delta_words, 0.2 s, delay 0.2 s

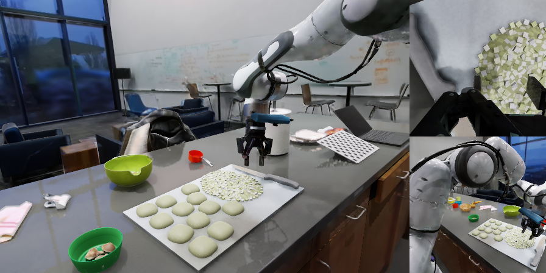R 168 334 839, -7 96 -28, -93 -17 -33, 60. Camera 429, -1 26 97, 100 4 0

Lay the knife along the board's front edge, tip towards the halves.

R right 64 up 2 away 21 tipaway 11 ccw 16 tipright 1 open 1
